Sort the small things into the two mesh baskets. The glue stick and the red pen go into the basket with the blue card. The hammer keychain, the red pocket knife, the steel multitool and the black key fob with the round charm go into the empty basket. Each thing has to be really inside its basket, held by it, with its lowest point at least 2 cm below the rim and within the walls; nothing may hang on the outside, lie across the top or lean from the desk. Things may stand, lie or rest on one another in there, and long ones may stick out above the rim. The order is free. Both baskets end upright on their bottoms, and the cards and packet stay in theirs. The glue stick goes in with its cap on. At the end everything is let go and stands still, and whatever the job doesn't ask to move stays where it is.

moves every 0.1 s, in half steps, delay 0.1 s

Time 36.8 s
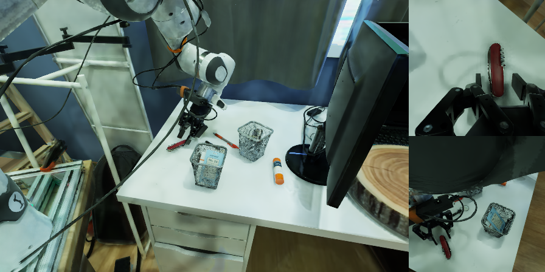C534 R479620414451578461438500579049e458494361

R501520508504502496500
R501518508
R501516508504502498460
R501516508504502498460
R503516508504502498460
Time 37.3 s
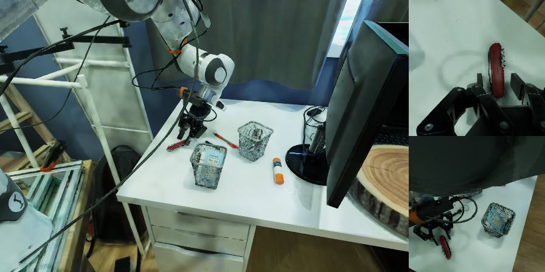C534 R479621414451579462438500579041e458494361

R500514506504502498464
R500510504502502498474
R500508504502502498481
R500508504502502498481
R500508504502502498481
R500508504
R500508504
R500508504
R500508504
R500508504
R500508504
R500508504
R500508504
R500508504
R500508504
R500508504
R500508504
R500508504
R500508504
R500508504
R500508504
R500506504
R502484502
R506462502
R522422498504502496490
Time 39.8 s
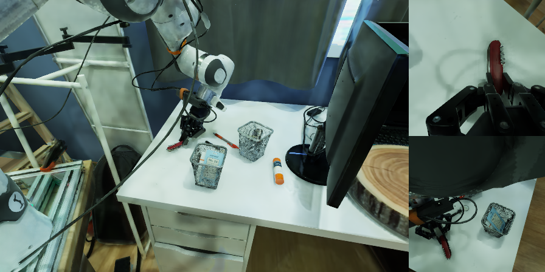C534 R479621414452579463439500579020e458493361

R537384491504502496490
R563354481518500477490
R580336470531496460490
R589338457542494445490
R586346441545490436490
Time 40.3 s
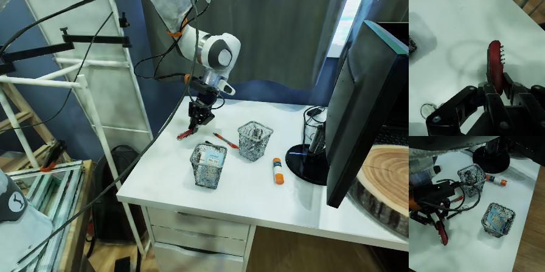C534 R491607418463589475440498580020e455481355

R581362430547488432490
R577380426549488430490
R581392428549488430490
R585400429551488430490
R597404434547488436490
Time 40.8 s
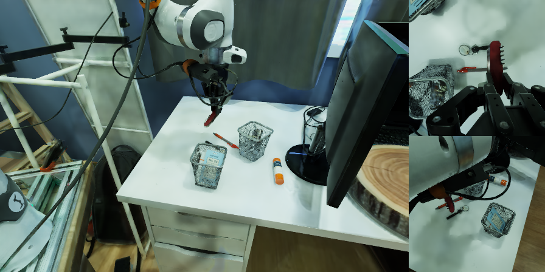C534 R514585414507599509438497578020e443455338

R608408438542488441490
R610424445525490460490
R607440456512492479490
R590466475503492492490
R580484492502492498490
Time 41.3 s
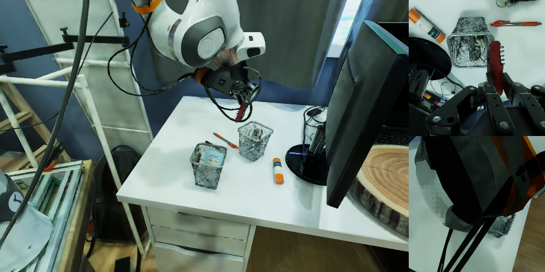C534 R535573401535589530436499577020e441449328

R553504508500492500490
R531520518498492502490
R514518521498492504490
R508510523498494502490
R508500521498494502490
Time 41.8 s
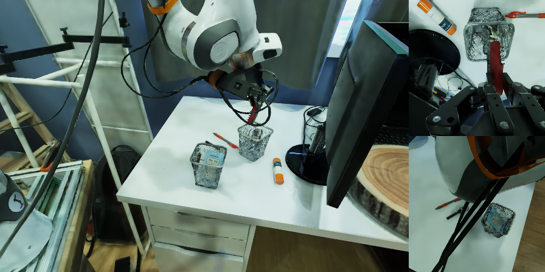C534 R543574399536588531435500576020e446451327

R508494519500494500490
R507492517500494500490
R505494518498494500490
R505496514
R503500508
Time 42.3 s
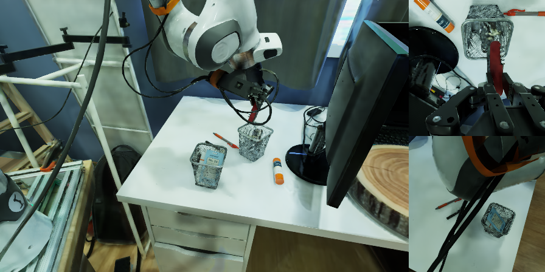C534 R543574401536588532434500575020e447452327

hold
hold
hold
hold
hold
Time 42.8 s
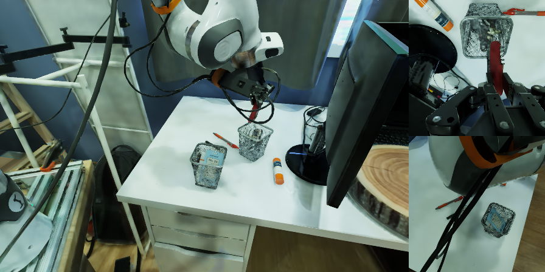C534 R544574402535588531433500575020e447453327

hold
R509512487
R520526476
R522556476
R521582480
R515598493
R514606503
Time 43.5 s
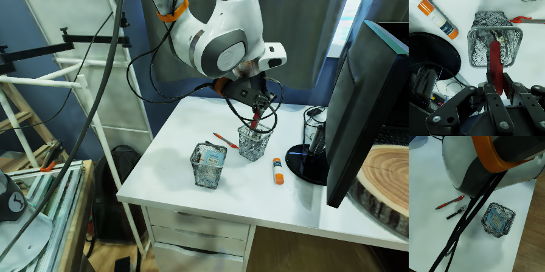C534 R545581398533590530433500574020e451455327

R514598505504500496490
R517586507504500494490
R517562507504500494490
R517544507504500494490
R514526505504500494490
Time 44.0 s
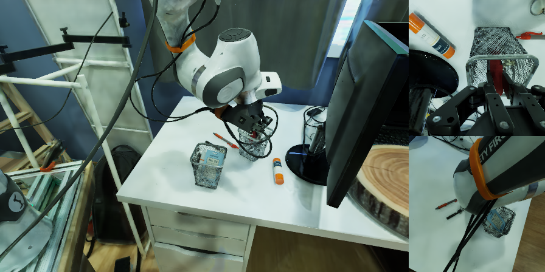C534 R545598398532590531433498574020e460464331

R514514503501500492490
R512504503501500492490
R512500501501500492490
R510498503502500494514
R510498503502502494510
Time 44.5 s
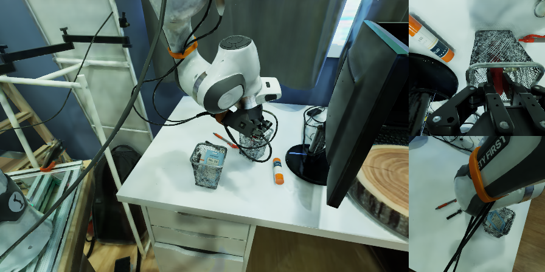C534 R545601398532590531433498574020e462467332

R510498501502502494510
R508500501502502494509
hold
hold
hold
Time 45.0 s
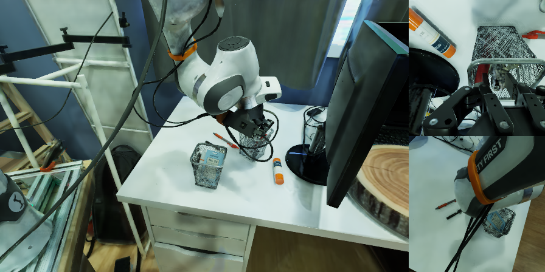C534 R547601398535588531433500574030e462467333

hold
hold
hold
hold
hold
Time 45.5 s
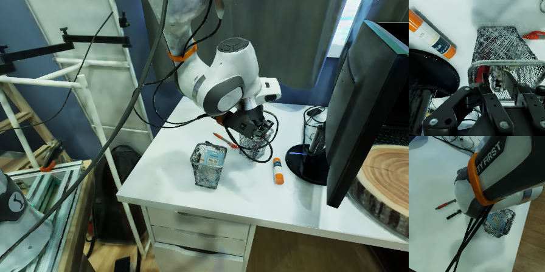C534 R547601398535588531433500574030e462468333

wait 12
R498478498
R498458498
R496430498
R490410499
R472396500491484513506
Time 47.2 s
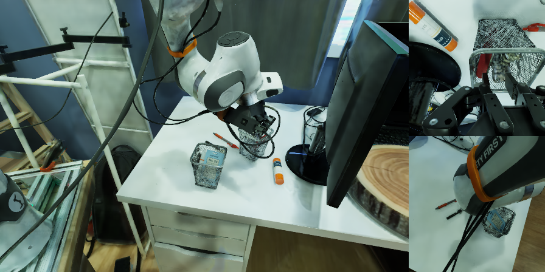C534 R548596399537587532434501575030e460465332

R456390503482470521506
R440412507468450529505
R433438509456434531500
R429478519448424532500
R430508527444418530500
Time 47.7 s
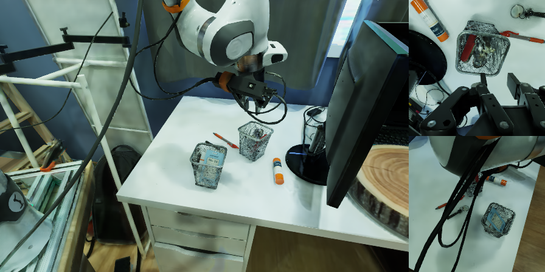C534 R539580402517596524419500558036e452456327

R434536531442416525500
R439554537439416519500
R443572540437418513500
R447580540436418507500
R453586540436418501500
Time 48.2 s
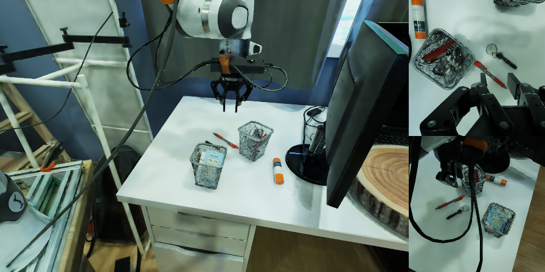C534 R521584408500600490401501510037e452460336

R457588537435418495500
R461588535435420487500
R463588535436420481500
R468582532442426476500
R474574530448432474500
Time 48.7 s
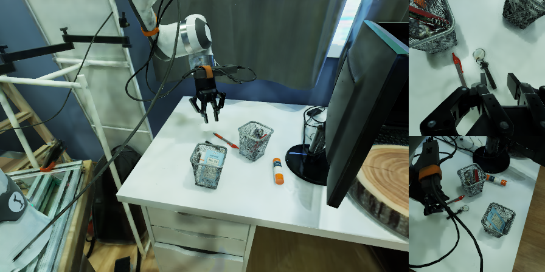C534 R507600415520588457408501460037e450472354

R488560525458444475500
R500546520466454477500
R511532513477470484500
R517522511485482487500
R523512506491492491500
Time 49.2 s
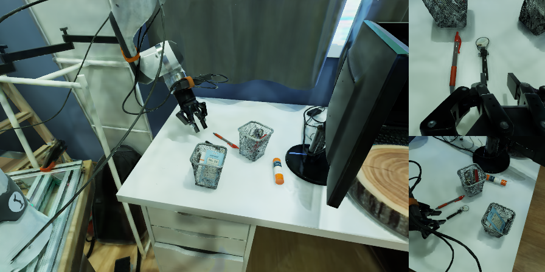C534 R499610419545574450426499432037e443481367

R526506504493498492500
R526502502496500494500
R522502502496500494500
R520504502496500496500
R518504503496498496500
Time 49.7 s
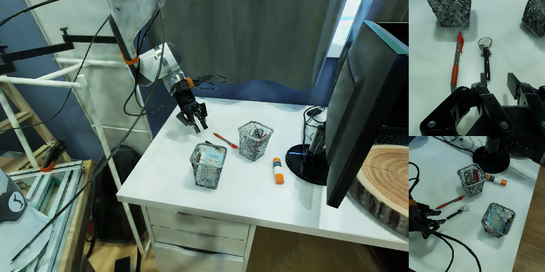C534 R500611420547572450428500431037e442482368

R516506503
R510506503
R506504502
hold
hold
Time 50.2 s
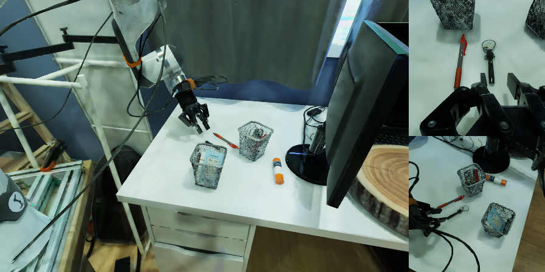C534 R502612420549571449428500431037e443484369

hold
R498496500
R498498498
R498498498
R498498498
R498498498
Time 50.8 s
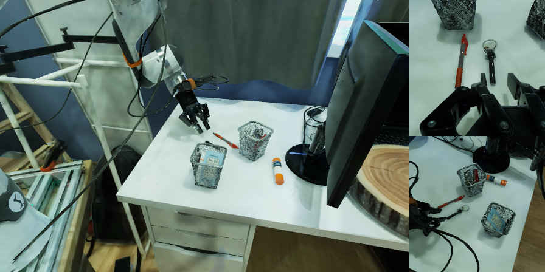C534 R502612420549571449428500430037e443485369

R498498498
R498498498
R503510492
R509524485
R516540477
R522554470500498500500
R522558472
R520558478
R515548487
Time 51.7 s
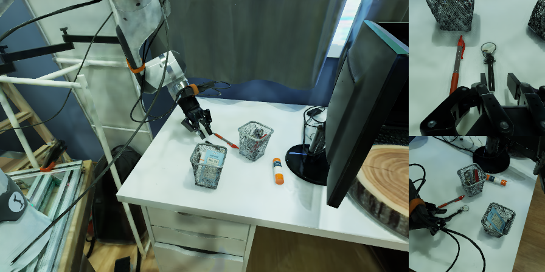C534 R505617416549569447428498430037e444487369

R512538493506500500500
R508528499508500499500
R506524504508500499500
R506520506508500497500
R504518504508500497500
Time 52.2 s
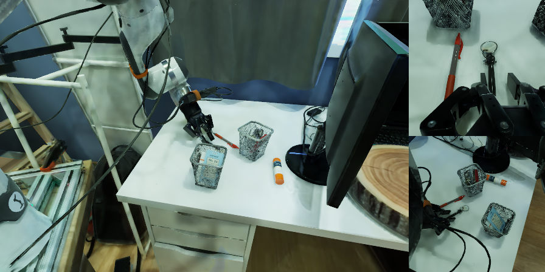C534 R506620414549570447429497430037e446489369

R504518504508500497464
R502518504508500497464
R502516504508500497467
R502514502506502498477
R500508500504502500486
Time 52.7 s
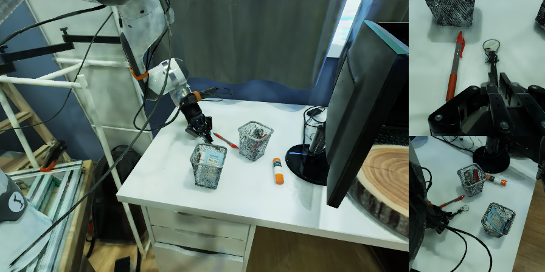C534 R507622414550570449429499430012e446489369

R498506500502500500491
R498506500502500500491
R498506500500500502491
R498506500
R498506500
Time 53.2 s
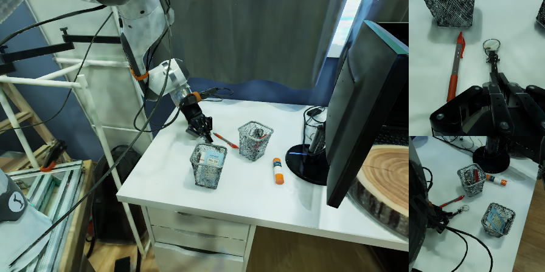C534 R507622414550570449429500430009e446489369

R498506500
R498506500
R498506500
R498506500
R496506500
R496506500
R496506500
R496506500
R496506500
R496506500
R496506500
R496506500
R496506500
R496506500
R496506500
R494482500
R490460499
R488416497502504504491
R485372493504508506491
R489336487517528517491
R494314478528548526491
R506320467537562533491
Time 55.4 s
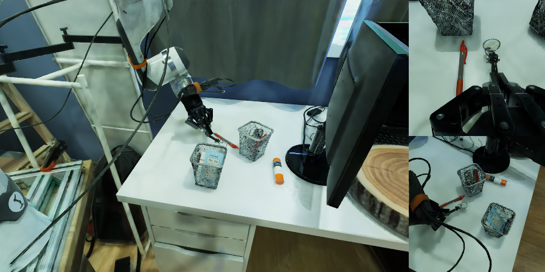C534 R507611416544575451423503436009e445481365

R517334459543566535491
R523358454546568531491
R523380456548568528491
R525398460554566522491
R527408464555566516491
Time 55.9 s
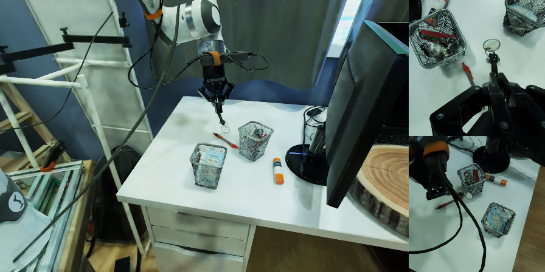C534 R515585411511593466403503477009e448464347

R533414461557566508491
R537418459556570504491
R541424457556570496491
R543428457554570492491
R547438456553570486491
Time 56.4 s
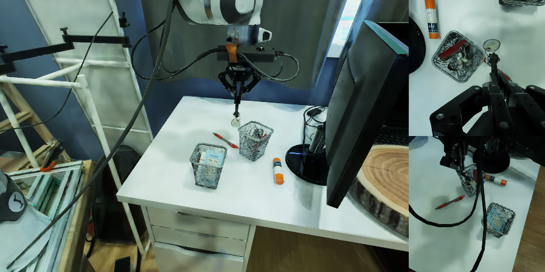C534 R530573404502600502403502523009e448455332

R547446456551570482491
R541460461545564481491
R533472463539558479491
R518484475531548482491
R507494481525540484491
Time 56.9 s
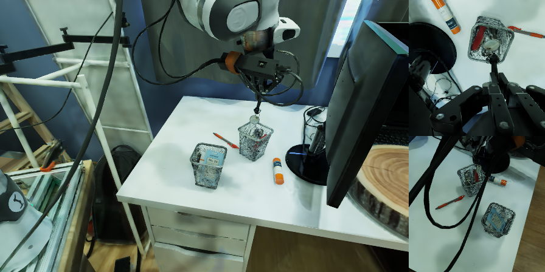C534 R544567396524593528422501563009e444450324

R495500490515526491491
R490504495510516495491
R486500501504508500491
R486496507
R487492511
